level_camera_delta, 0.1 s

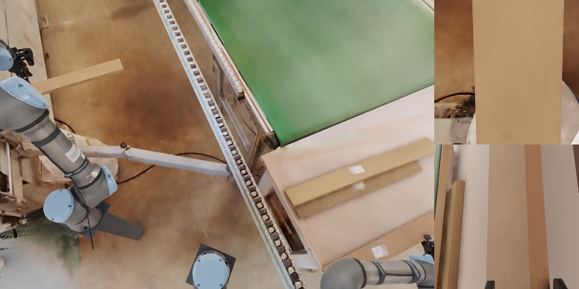R 892 1163 77, 7 45 89, 20 87 -45, 46. L -909 1019 795, -2 100 -1, 40 0 -92, 88. Camera 1187, 0 91 41, 100 0 0

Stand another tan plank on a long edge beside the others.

R492513519500500500501 L500500500
